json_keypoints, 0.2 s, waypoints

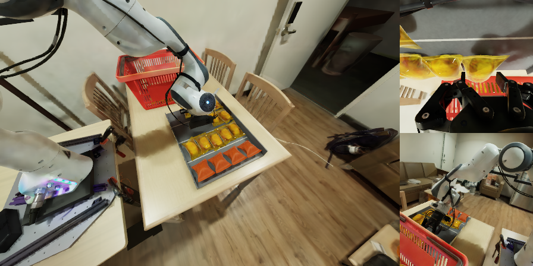R 600 121 57, 6 72 -69, -100 9 1, 61. Camera 385 -421 575, 29 53 -80, 88 -48 -1
{"arm": {"points": [592.1, 35.0, 139.9, 640.3, 117.3, 56.4, 559.1, 125.0, 56.9]}}

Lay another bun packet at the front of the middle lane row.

{"arm": {"points": [591.3, 31.0, 150.5, 639.5, 113.3, 67.1, 558.5, 121.0, 67.6]}}
